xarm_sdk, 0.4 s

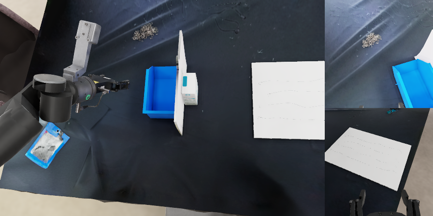R 254 -420 157, 73 32 -61, 39 -92 -1, 70. L 448 303 152, 49 -13 -87, -26 -97 -1, 70. Camera 152 14 858, 29 19 -94, 6 -98 -18
right.set_servo_cartesian([254.3, -420.2, 156.6, -178.9, -52.6, 22.2])
right.set_gripper_position(849)
left.set_servo_cartesian([448.1, 303.4, 152.1, -179.7, -30.1, -15.3])
left.set_gripper_position(846)

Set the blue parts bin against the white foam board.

finish()
